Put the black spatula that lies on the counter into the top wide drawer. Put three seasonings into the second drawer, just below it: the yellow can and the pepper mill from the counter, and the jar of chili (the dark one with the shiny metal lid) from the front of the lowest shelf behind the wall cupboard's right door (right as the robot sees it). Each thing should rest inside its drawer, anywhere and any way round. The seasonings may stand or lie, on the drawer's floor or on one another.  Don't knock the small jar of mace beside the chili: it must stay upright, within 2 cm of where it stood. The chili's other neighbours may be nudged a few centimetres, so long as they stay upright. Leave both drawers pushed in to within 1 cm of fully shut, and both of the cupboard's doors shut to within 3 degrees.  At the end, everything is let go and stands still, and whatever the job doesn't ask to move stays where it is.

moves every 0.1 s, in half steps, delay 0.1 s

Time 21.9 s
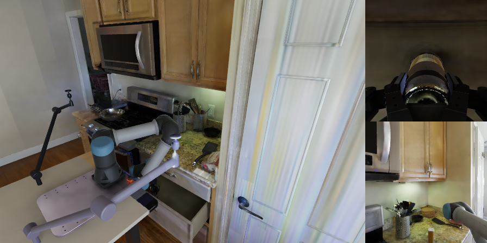C523 R445776533500600500422500562052

R500500498500500500516
R500500498500500500516
R500500500500500500516
R498500500500500500512
hold
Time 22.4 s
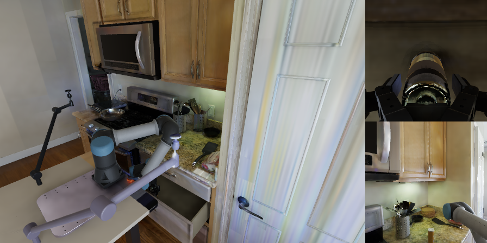C523 R445776533500600500422500562067

hold
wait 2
R500472500
R500444500
R500398500
R500374500
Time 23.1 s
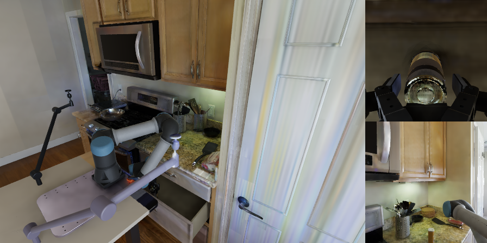C523 R444770532500600500422500563068

R502352501
R504350501
R505348503
R502348501
R502354501
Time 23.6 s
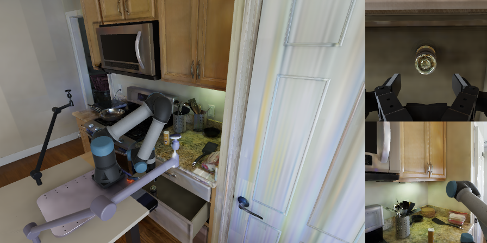C523 R444734532499600500422499562068

R502360501
R502370501
R502372501
R502376501
R502376501
